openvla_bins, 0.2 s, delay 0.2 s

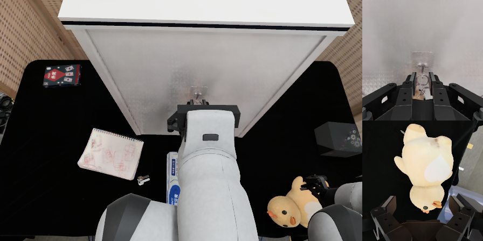R 368 236 598, -1 36 93, 31 89 -34, 85. L 38 -30 474, -1 -54 84, 100 1 1, 20. Camera 800, 1 -37 -93

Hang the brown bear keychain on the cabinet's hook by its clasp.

128 128 128 128 128 128 254 128 129 130 128 128 128 0
